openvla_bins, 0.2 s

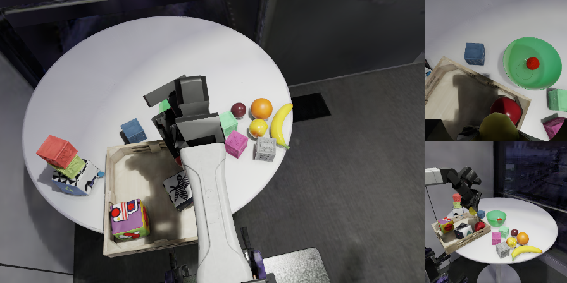R -71 3 668, -37 -8 93, 81 -51 28, 46. Camera 766, 0 -48 -88

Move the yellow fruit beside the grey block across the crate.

111 132 139 129 131 131 135
